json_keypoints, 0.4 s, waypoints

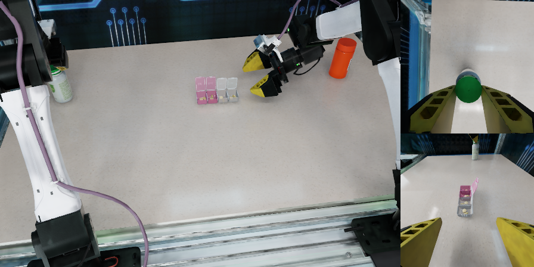R 462 -105 58, 2 90 -44, 100 -2 0, 92. L 520 413 105, 44 0 -90, 3 -100 1, 39. Camera -294 136 620, 71 -9 -70, -14 -99 -1
{"right": {"points": [459.6, -212.9, 110.5, 405.6, -104.0, 58.0, 517.5, -105.9, 58.3]}, "left": {"points": [467.3, 412.5, 213.2, 520.9, 382.8, 105.8, 519.2, 442.2, 105.0]}}

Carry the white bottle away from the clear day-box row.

{"right": {"points": [459.7, -207.2, 99.7, 405.4, -98.5, 46.9, 518.1, -100.3, 47.3]}, "left": {"points": [466.6, 413.5, 210.8, 519.4, 363.8, 103.3, 516.6, 461.7, 101.3]}}
